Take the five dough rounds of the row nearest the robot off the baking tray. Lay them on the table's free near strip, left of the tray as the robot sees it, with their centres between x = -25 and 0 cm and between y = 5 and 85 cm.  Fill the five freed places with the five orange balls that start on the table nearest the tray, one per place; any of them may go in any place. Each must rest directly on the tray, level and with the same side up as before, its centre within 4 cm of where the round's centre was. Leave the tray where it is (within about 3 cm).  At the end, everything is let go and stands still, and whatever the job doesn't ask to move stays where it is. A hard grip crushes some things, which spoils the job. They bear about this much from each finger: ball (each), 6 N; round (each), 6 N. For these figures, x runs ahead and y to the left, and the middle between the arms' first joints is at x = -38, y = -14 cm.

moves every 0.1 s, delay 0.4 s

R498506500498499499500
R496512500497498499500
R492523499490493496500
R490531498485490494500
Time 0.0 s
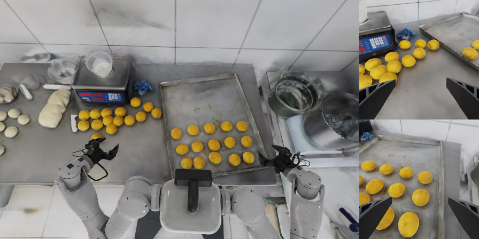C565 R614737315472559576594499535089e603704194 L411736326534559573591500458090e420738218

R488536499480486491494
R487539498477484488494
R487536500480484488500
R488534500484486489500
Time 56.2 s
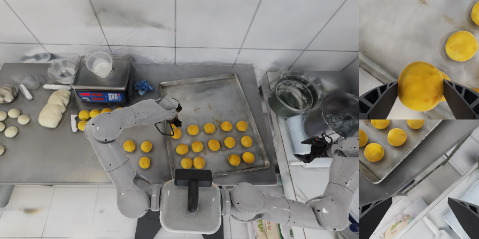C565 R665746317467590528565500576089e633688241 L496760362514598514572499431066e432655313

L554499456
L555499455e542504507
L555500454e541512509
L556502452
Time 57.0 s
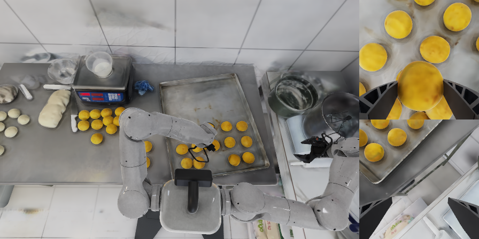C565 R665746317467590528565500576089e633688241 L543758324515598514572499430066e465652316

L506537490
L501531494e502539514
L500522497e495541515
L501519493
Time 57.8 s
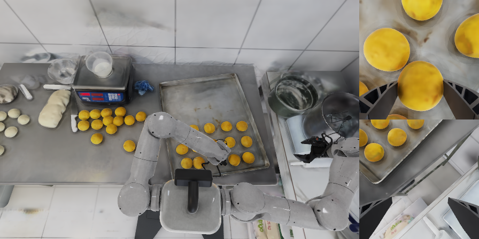C565 R665746317467590528565500576089e633688241 L555778314515598514570500429066e478675324

L501500497499500500511
Le499506501
hold
hold
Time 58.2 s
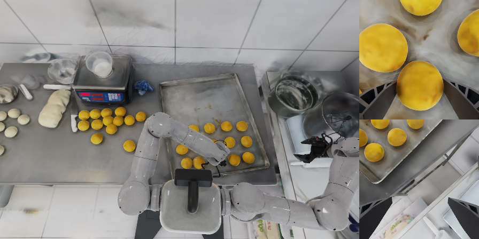C565 R665746317467590528565500576089e633688241 L555780314515598515570500429078e477680326

hold
hold
L500494500
L500489500
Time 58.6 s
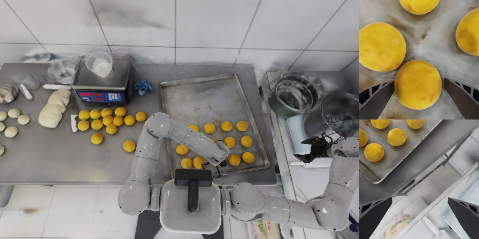C565 R665746317467590528565500576089e633688241 L555780314515598514570499429083e477681326

L500476501
L499467501e488501503
L492469499e480505505
L484478492499501499500
L468487489500503500500
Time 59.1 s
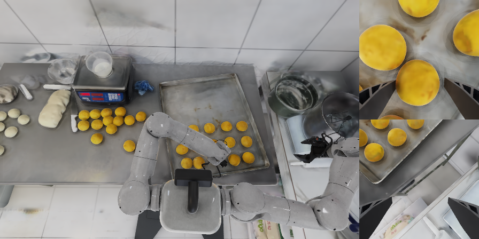C565 R665746317467590528565500576089e633688241 L555775313514598513570499429083e475680326

L457494488501505500500
L454499488500505500500e456503502
L457500488500504500500e458506500
L471503491
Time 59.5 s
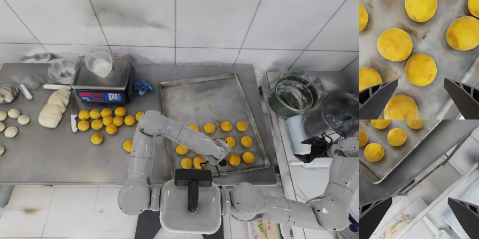C565 R665746317467590528565500576089e633688241 L548765311515598513568500427083e466680327

L483504495
L492503498
L497502499
hold
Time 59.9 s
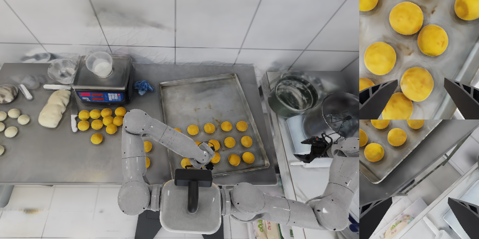C565 R665746317467590528565500576089e633688241 L533765306516598513564500423083e453679328

hold
hold
hold
L500505500
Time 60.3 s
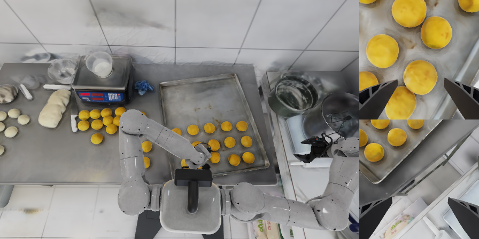C565 R665746317467590528565500576089e633688241 L531766306516598513564500423083e450680327

L500509500
L500517500
L501523500
L500523498
L500521498
L500516499
L500513499
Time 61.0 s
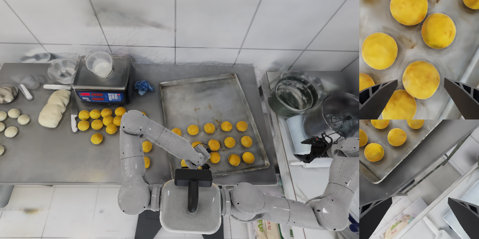C565 R665746317467590528565500576089e633688241 L531772307516598514564500423083e451683328

L500508499
L500505499
L500502499500501500486
L501501499500501500486
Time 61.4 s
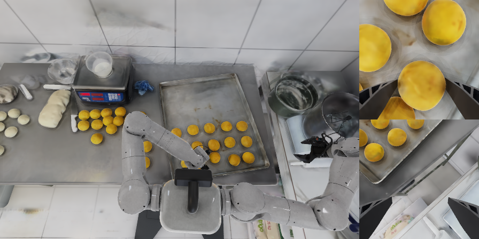C565 R665746317467590528565500576089e633688241 L531779306516598513564500423083e452687328

L500501499500500500492
hold
hold
hold
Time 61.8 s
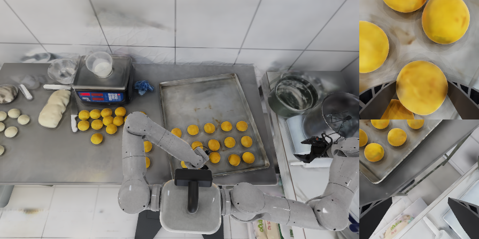C565 R665746317467590528565500576089e633688241 L531780306516598513564500423072e452688328

L501497499
L501494498
L502484498
L503476499
L503470501
L501469503
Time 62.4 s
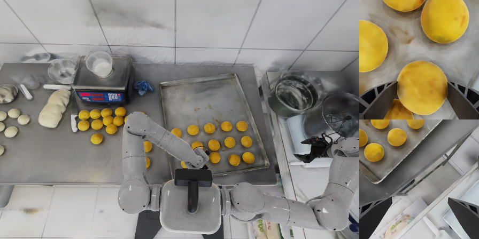C565 R665746317467590528565500576089e633688241 L531779305516598513564500423072e453687328

L501475504
L502483504
L501491503
L501496503
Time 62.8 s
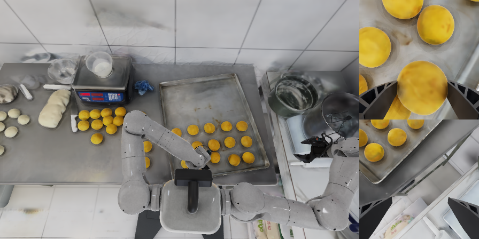C565 R665746317467590528565500576089e633688241 L531771304515598512564500423072e452683328

L500498502
L500498501
L500498501
L500498502
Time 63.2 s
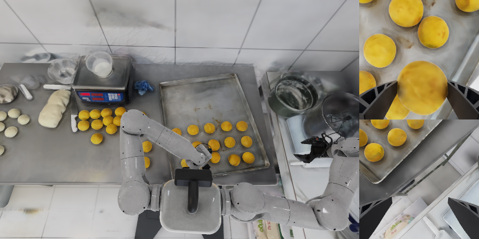C565 R665746317467590528565500576089e633688241 L531766305516598513564500423072e451680328

hold
hold
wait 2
L495499504
L489499507
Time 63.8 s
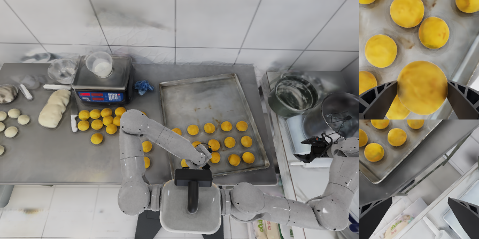C565 R665746317467590528565500576089e633688241 L531765305516598513564500423072e449679327

L476498516
L464497523
L451496531
L442495535
L437495535
L436495534
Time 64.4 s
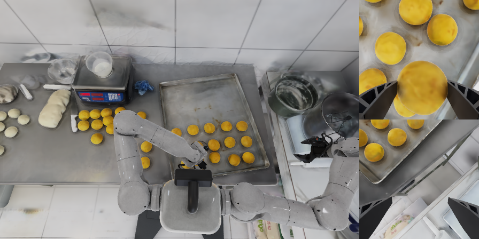C565 R665746317467590528565500576089e633688241 L523764311516598513563500422072e438679323

L434495531
L433495529499497499500
L433496525499497499500
L430494526501497500500
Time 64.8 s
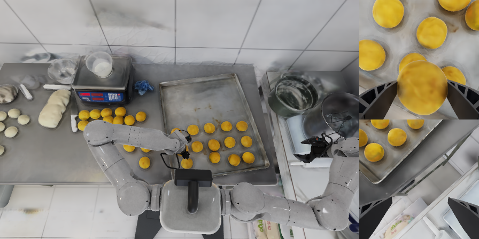C565 R665746317467590528565500576089e633688241 L502762323516598513562500421072e415679312

L424490525502498501500e489451445
L418489524502498501500e486475444
L413489519502498501500e482498442
L415491514502498500500e485506446
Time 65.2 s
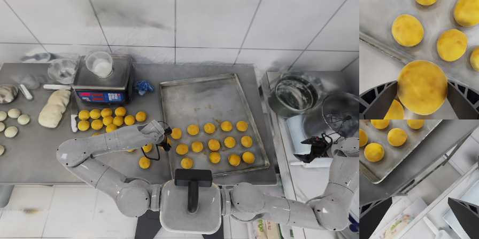C565 R665746317467590528565500576089e633688241 L474762333517598510562498422072e397676289

L421492506502498499500e496488455
L425492502502498500500
L423492495502498502500
L424496488e516465482
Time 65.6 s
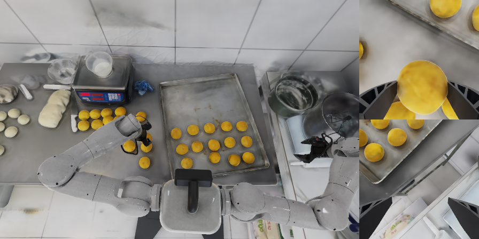C565 R665746317467590528565500576089e633688241 L444761338516598511562498422072e393666271

L432505484500498502500e512477491
L438514483499497502500
L460528487
L476537492
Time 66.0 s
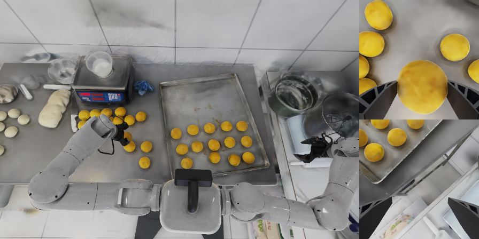C565 R665746317467590528565500576089e633688241 L416759337518597514562499422072e394659260

L493537494e493514514
L498532496e495512514
L499524497
L500519497
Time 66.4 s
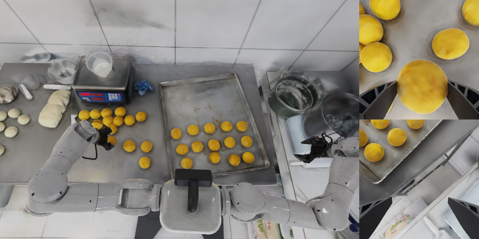C565 R665746317467590528565500576089e633688241 L398768333516598514564501423072e395657259

L499512499
L500508499
L499503500499500500512
L499501499499500500512
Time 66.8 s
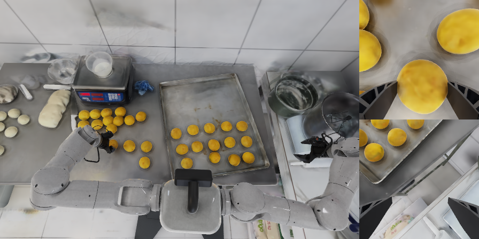C565 R665746317467590528565500576089e633688241 L398777332516598513564500423072e393662262

L499501499500500501508
L499501498
L499500498
hold
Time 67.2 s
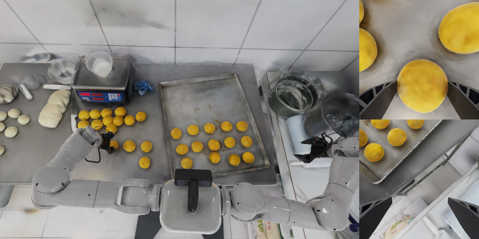C565 R665746317467590528565500576089e633688241 L398780332516598513564500423082e393664263

hold
hold
L500493500
L500486500
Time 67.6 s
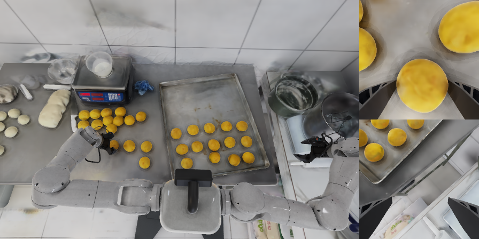C565 R665746317467590528565500576089e633688241 L398780332516598513564500423083e393663263

L501473501
L502463502
L509465515
L518472526e506491510
L533484541501499499500e500505525
L540494549499498500500
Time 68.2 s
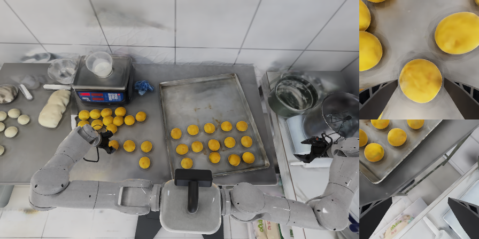C565 R665746317467590528565500576089e633688241 L398771332516598512564499423083e395659263

L547501555499498499500
L548505554499498498500
L547509552499498499500
L545509552498498500500
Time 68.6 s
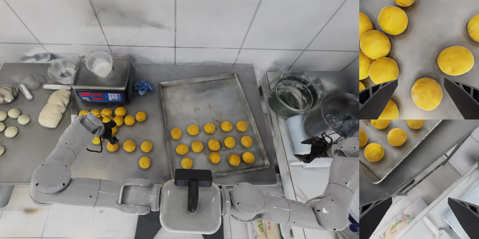C565 R665746317467590528565500576089e633688241 L409761348514598514566501425083e397657270

L540512545498498501500
L533514539
L521516523
L511516512e510511517
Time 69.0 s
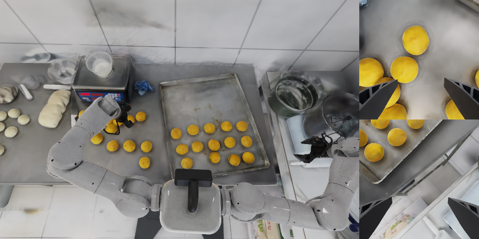C565 R665746317467590528565500576089e633688241 L428761371516598515569500428083e403662290

L504511503e502508506
L502504501
hold
hold
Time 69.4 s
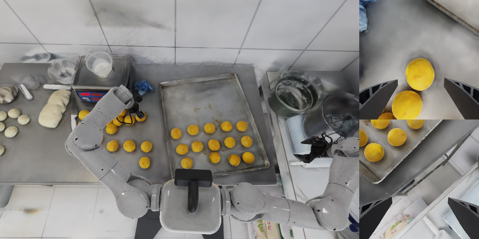C565 R665746317467590528565500576089e633688241 L437766383515598514570500429083e412663304

hold
hold
L500505499500496500500
L499510499500492500500
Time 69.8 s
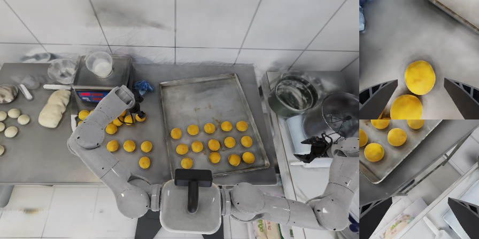C565 R665746317467590528565500576089e633688241 L438767383515598514570500429083e412665305

L500518498499491499500
L500523498499492499500
L499523498500495500500
L499521498500497500500
L501517498
L500513499
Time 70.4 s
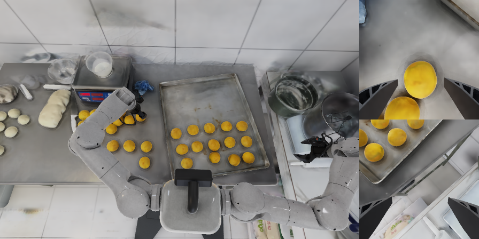C565 R665746317467590528565500576089e633688241 L438771383513598516577500436083e412667306

L500508500
L500505500
L500502500500500500476e504497503
L500501500500500500476e504496502
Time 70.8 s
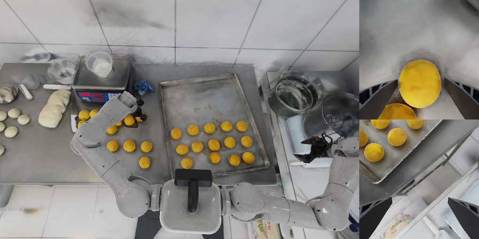C565 R665746317467590528565500576089e633688241 L437779383512598516579500439083e412671307

L499499501500500500486
hold
hold
hold
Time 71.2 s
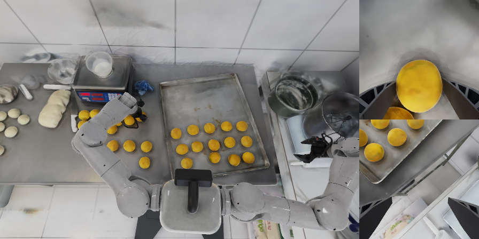C565 R665746317467590528565500576089e633688241 L437781383512598516579500439062e412671308

L501497500
L501494500
L500485500
L499477500
L499471502
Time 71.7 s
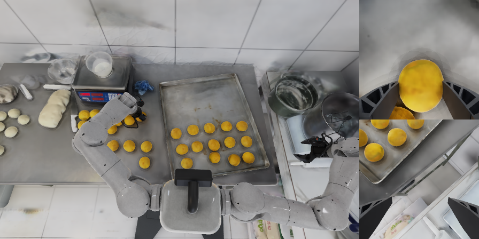C565 R665746317467590528565500576089e633688241 L437780383513598516579500439062e413670308

L500469501
L500476501
L499484501
L499493500
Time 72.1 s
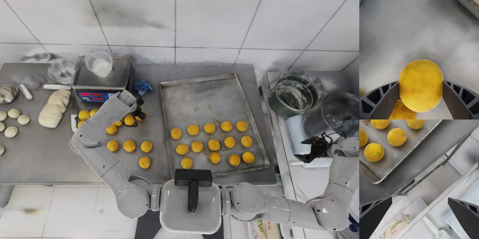C565 R665746317467590528565500576089e633688241 L438773383513598515579499439062e412667306

L499497500e504494501
Le504495501
hold
hold
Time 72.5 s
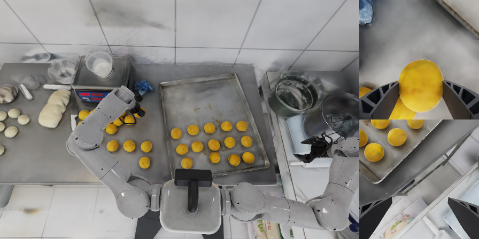C565 R665746317467590528565500576089e633688241 L438765383513598516579500439062e412664304

hold
hold
L505500496
L510499492
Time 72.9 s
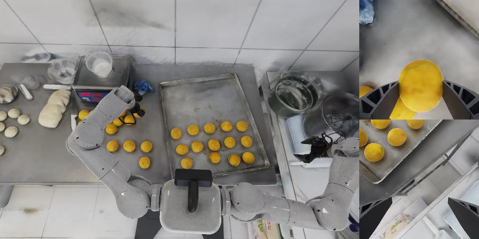C565 R665746317467590528565500576089e633688241 L437765383513598516579500439062e412663304

L522496483
L531494477
L544493467500502499500e501485490
L551492461e504482491
L553491458500503501500
L554491458500504501500
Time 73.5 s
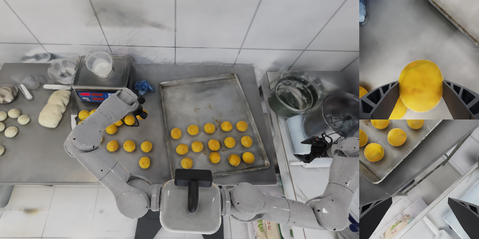C565 R665746317467590528565500576089e633688241 L443765378512598516580500440062e412661302

L555493458501505500500
L554494458501504500500
L553495457500504501500
L553495457500504501500
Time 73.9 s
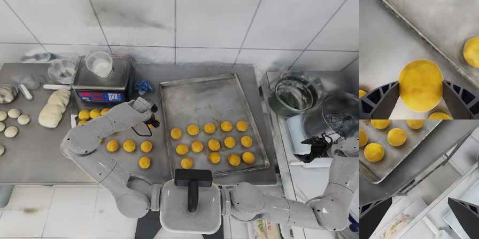C565 R665746317467590528565500576089e633688241 L466762360513598515578499438062e414654300

L554496457500504501500
L553497457500505501500
L552498457500505501500e539493515
L553499456500504501500e541498516
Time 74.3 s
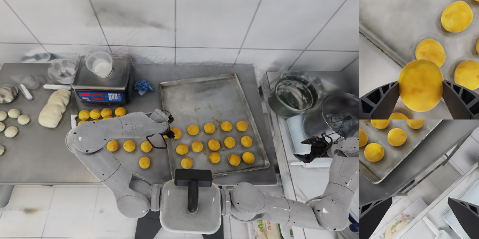C565 R665746317467590528565500576089e633688241 L489760343514598515576499435062e424647302

L554501454499504501500
L554503454500504501500
L547511461500503501500e548515520
L540519466500503501500e542528525
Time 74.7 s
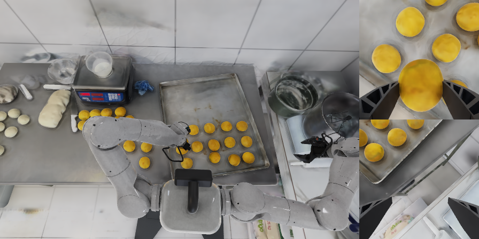C565 R665746317467590528565500576089e633688241 L508758328515598515574500432062e438643306

L527531474
L515539483
L503536492e511540522
L499530496e500541522
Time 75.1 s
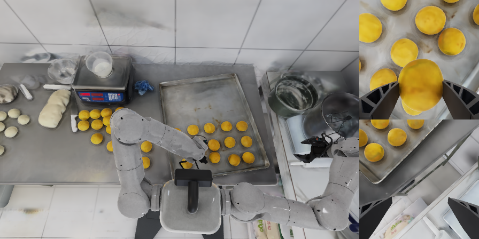C565 R665746317467590528565500576089e633688241 L530761311515598516571501430062e458647313

L500523495
L499518498
L499512499e497519508
L499508499e493520508
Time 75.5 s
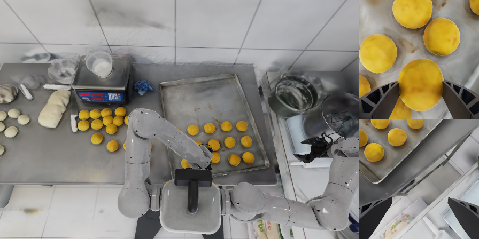C565 R665746317467590528565500576089e633688241 L534774307515598515570500429062e467658320

L500504498499500500523
L500501499499500500523
L500500500500500500514
Le496506502
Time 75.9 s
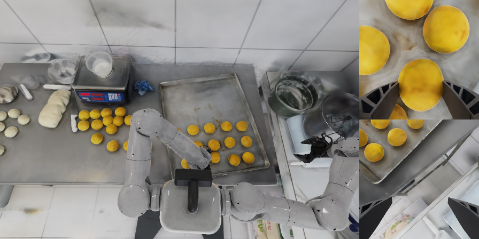C565 R665746317467590528565500576089e633688241 L534780307515598515570500429062e467666324

Le496506502
hold
hold
hold
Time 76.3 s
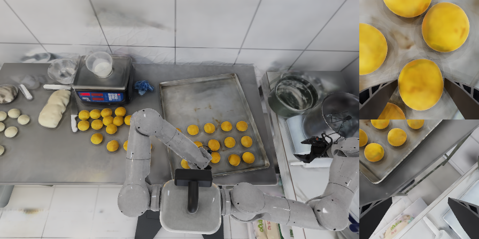C565 R665746317467590528565500576089e633688241 L534780307515598515570500428084e465669325

L500492501
L500485501
L499472501e481497500
L497463501e475497500
L486471499498496500500
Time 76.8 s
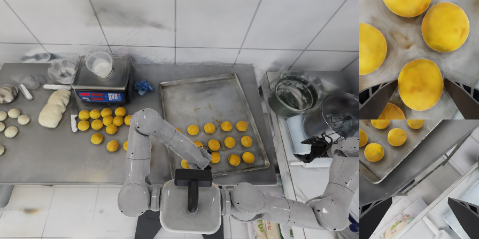C565 R665746317467590528565500576089e633688241 L534779306514598514570500429084e464669325

L473481500497492502500
L460491500496489504500e458511499
L454496500495488504500e451520498
L464503495495491502500
